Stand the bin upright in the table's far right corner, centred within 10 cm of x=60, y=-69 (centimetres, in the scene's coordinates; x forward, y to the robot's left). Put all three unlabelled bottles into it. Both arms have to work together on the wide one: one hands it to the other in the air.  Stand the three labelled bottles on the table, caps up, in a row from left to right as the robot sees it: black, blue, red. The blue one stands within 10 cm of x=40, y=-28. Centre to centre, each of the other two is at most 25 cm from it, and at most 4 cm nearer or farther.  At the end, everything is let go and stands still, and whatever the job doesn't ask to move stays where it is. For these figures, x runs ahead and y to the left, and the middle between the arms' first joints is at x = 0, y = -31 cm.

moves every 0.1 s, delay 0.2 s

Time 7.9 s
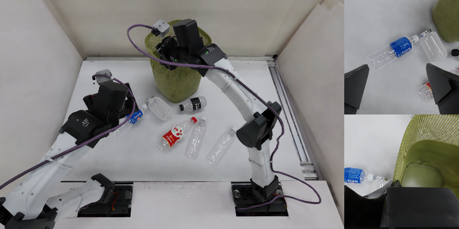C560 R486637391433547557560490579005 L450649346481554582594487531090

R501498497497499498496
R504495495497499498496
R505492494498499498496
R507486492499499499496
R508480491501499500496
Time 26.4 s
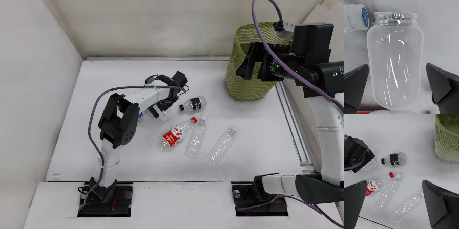C560 R561618362469555577595525520086 L485705376463586536569500573090

L498513499499503501500
L498510498499502501500
L498509498
L498509497498502501500
L498509497498502502460
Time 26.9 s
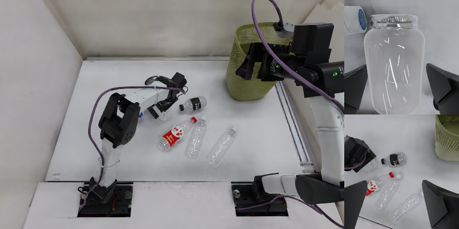C560 R561618362469555577595525520086 L485707376463586536569499572090

L498508497498502502460
L498505498499502501460
L498504498499501501460
L498504498499501501460
L498504497499500501460
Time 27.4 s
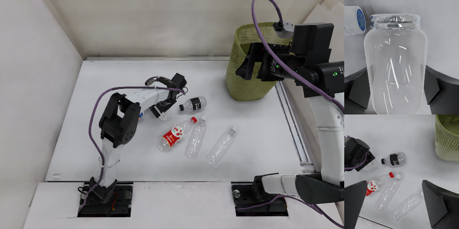C560 R561618362469555577595525520086 L484708376463586536570500571070

L498504497
L498504497
L498504497
L498504497
L498504497
L498504497
L498504497
L498504497
L498504497
L498504497
L498504497
L498504497
L498504497
L501496497
L504488497
L510478496501502501490
L516467496504503501490
L523457495509507501490
L531449494515512502490
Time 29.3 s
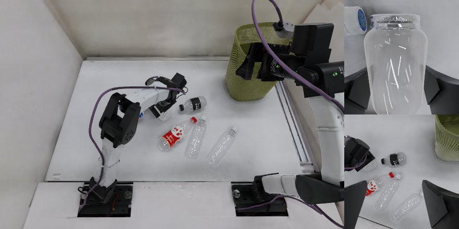C560 R561618362469555577595525520086 L484707376463586535571501571070

L532445492520515504490
L531438493524517504490
L528437495527518504490
L527440499528518503490
L527444500529517504490
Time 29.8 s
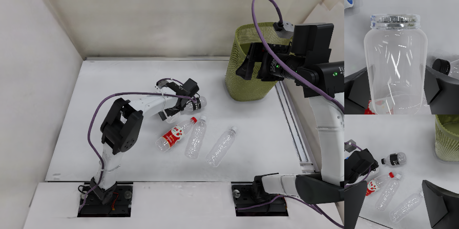C560 R561618362469555577595525520086 L495700369466580549582500557070

L528445500529517504490
L530444500530517503490
L530441499530517502490
L531438499530517501490
L532435499531516501490
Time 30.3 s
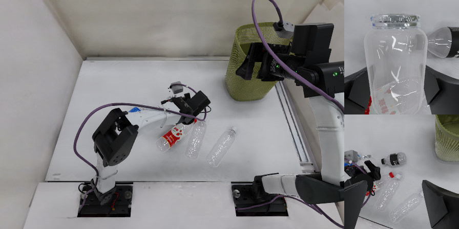C560 R561618362469555577595525520086 L505691364478563575595497531070

L533434498531516501490
L533434495530516500490
R498501497498498500500 L533433494529515500490
R497501494497496501500 L533431492529514499490
R494502488494492501500 L532430491528513498490
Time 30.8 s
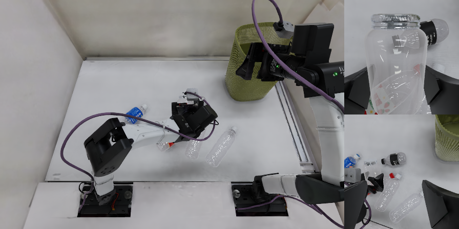C560 R561618362469555577595525520086 L515683360495541591600502504070

R491505483490488501500 L531431489527513497490
R488510477486483500500 L529430488526513497490
R486515474483480500500 L528429486526513496490
R484521471480477499500 L527429484526512495490
R484522470480478500500 L526433484525512495490
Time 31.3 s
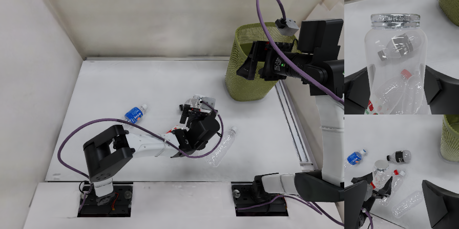C560 R558614357460556572592528529086 L526673355513518598598513485070

R486519473482481500500 L521440486521510494490
R488518475484483500500 L519449487518509494490
R490516478486486500500 L517458488515508495490
R491515482488487501500 L518466488513509496490
R491514484489489501500 L518472488511509497490
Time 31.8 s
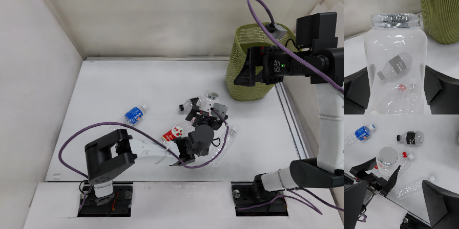C560 R555617351449565556586532540086 L532660352522499598596519479070

R492512487490490501500 L515476489509508496490
R492512490491491501500 L515476489509508496490
R491512491491491501500 L515476489509508496490
R491514491490491501500 L515477489509508496490
R491513491490491501500 L515478488508508496490
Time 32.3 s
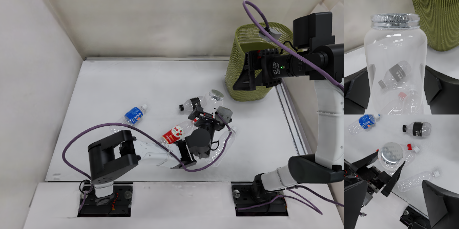C560 R553619347445568548582534545086 L535656350527490596594524476070

R492512492492493501500 L513479489506507495490
R493510492493494501500 L511481491505507494490
R493508492494494501500 L510482492504506494490
R493508492494495501500 L509483493503506494490
R493508492494495501500 L509484493503505494490
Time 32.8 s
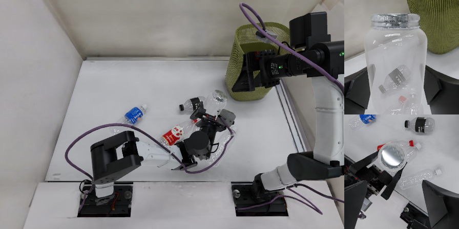C560 R553620347444570545581536546086 L536654349530486594593527474070

R493508493494495501500 L509484493503505494490
R494508494494495501500 L508485494502504494490
R496507496495497501500 L506487496502503495490
R498506498496498500500 L503490498501502496490
R499503499 L502491500501501497490
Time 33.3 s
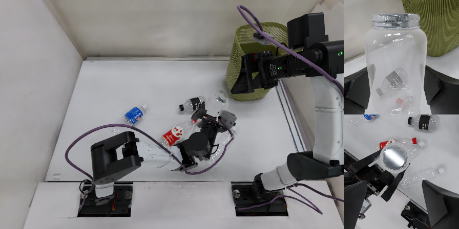C560 R551621346442571540579538548086 L538653348533484593592525471070

L501493500
L500493501
L500494501
L500494501
L499495501
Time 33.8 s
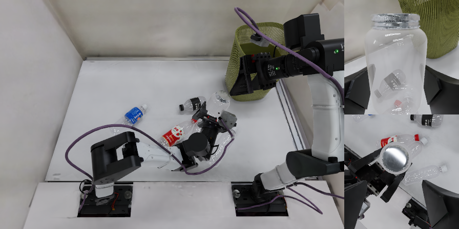C560 R551622345441572537579539548086 L539652347535482592592524470070

L499497500
L498498500
L498498500
L499499500
L498499500
L499499500
L499499500
L499499500
L499499500
L499499500
hold
R496504502498500500500
R492509503495500500500
R487518505491501498500
R485523507488501497500
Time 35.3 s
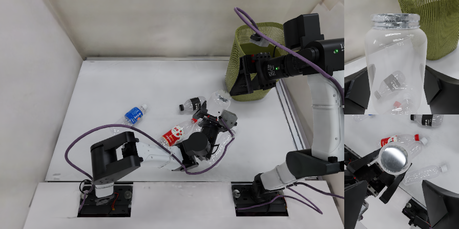C560 R550623345441572536578539549086 L539650347534482592593523470070

R489521507489503497500
R491521508492504498500
R494519507495504498500
R493517506498503499500
R493512506500503499500
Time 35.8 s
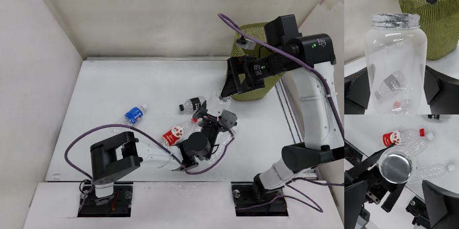C560 R545629347442577527578543545086 L539650347534482592593523470070

R495508505501503500500
R497505504502503500500
R497505503502503500500
R497505502502503500500
R497504501502503500500
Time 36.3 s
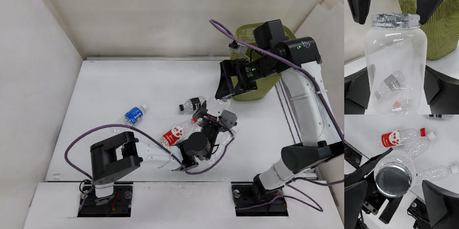C560 R542635349443578525579544544086 L539650347534482592593523470070

R498502500503503500500
R500500500503503500500
R502498499502503500500
R503497499502503500460
R503498498502503500460
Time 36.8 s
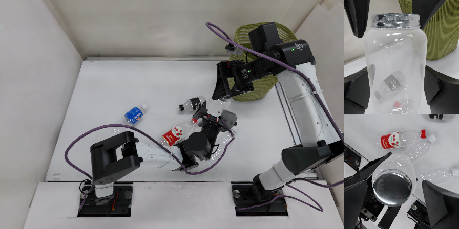C560 R540637349443578525579544544086 L539650347534482592593523470070

R503498498502503500460
R503498498501502500460
R503498499500502499460
R502499500500502499460 L499501502
L498501502
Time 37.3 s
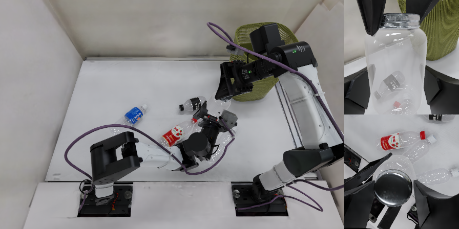C560 R540636349443577527579543544059 L539650347535482592592523470070

L499501502
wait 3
L499501500499499501521
L499501500499499501521
L499501500499499501520
R499498499
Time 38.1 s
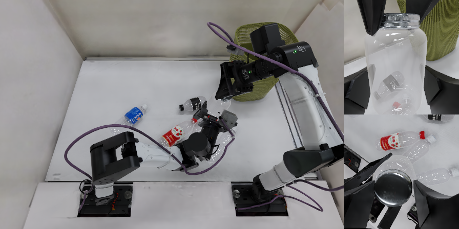C560 R541636349444578528580542542059 L539650347535482592593523470078

R498498498501497501490 L501498500
R498498498501497501490 L502497499
R498498498501497501490 L502497499
R498498498501497501490 L498499491
R498498498501497501490 L495502484
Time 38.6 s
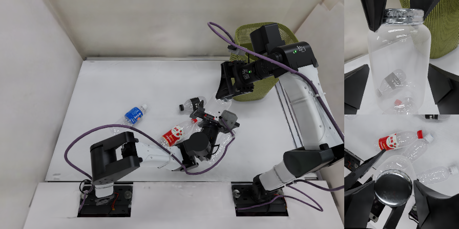C560 R541636350445579529581542540059 L538651347533483593593524471089

R498498498501497501490 L489506471
R498498499 L484512460
R499498499 L485515468
L483514469
L481514471
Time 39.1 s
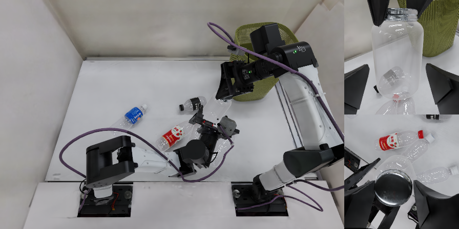C560 R541636349444578528580542542059 L537650339535482592592522469089

R504495504502502500490 L477515470
R508490507504505500490 L478513469499499501500
R515481514508509501490 L469508474497498501500
R522475520511513500490 L460505478495498501500
R522478519509513500490 L463504485495498501500
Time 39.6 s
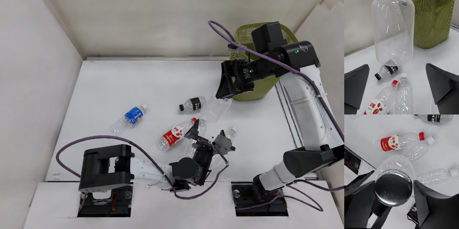C560 R541633350443576531579542544059 L532653326536483592592522468089

R524475523511515499490 L462504492494497502500
R526475525511516499490 L463509498493497504500
R527477526511517499490 L465516500493498507500
R530475529511519499490 L464515502493498507500
R530475532512520499490 L466515505493498507500
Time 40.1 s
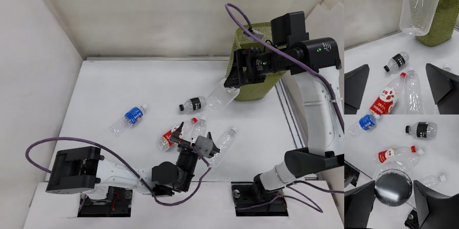C560 R549622355446569548584537540059 L516646323532487594594514470089

R528474532512519499490 L471520506494498509500
R530475536512520499490 L470521509494497509500
R532476540512521499490 L469522511494497510500
R530480541511520499490 L473523510494497510500
R532481544511521498490 L471521511494498509500
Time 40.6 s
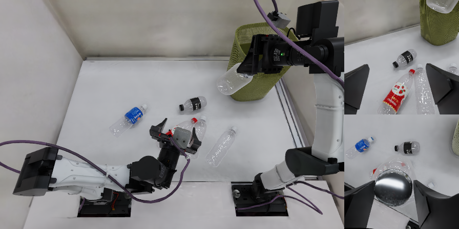C560 R556612360455561565589532533059 L505641324529491595595509471089

R534480545512522498490 L472520511494499509500
R533481543512521498490 L476521510494499510500
R537481546512522498490 L476519510494500509500
R539481547513523498490 L476517510493500509500
R537482547512522498490 L479515510493501509500
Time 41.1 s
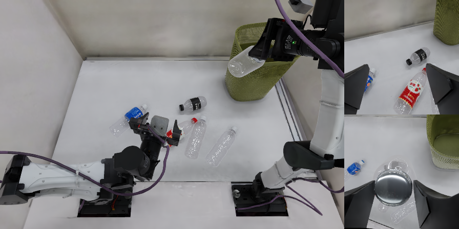C560 R566603369470552580595525519058 L489638329523496597597506477089

R540486549511523497490 L476509510493500506500
R542487551512524496490 L475505510492501505500
R542489550511523496490 L476506510492500505500
R544494550510524496490 L473505509491500505500
R545496551510524496490 L473506508490500505500
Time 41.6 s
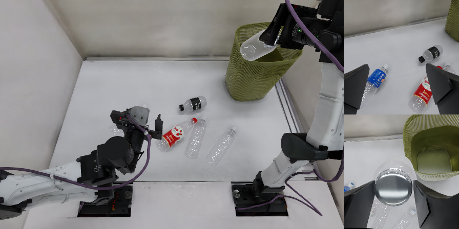C560 R575598379485544589598520506058 L476636333518501598598505482089

R547497552510524495490 L471506509489500505500
R539497543509520496490 L483510506490501505500
R540500543508520496490 L484510505489502505500
R542501544509521495490 L483509505488502504500
R542501543509520495490 L481508507488500504500
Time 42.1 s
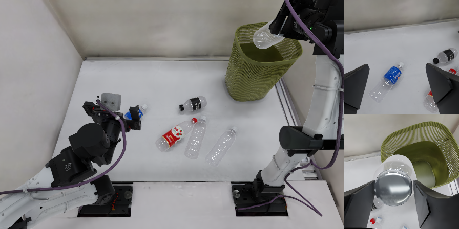C560 R586598391504538592598514490058 L459630335511506599599502488089

R542504543508520495490 L475503506489499502500
R540509542506520496490 L477503504488500501500
R533511535504517496490 L487506504489502501500
R526508527504513497490 L488505504489502501500
R521501518505510498490 L494508505489504501500
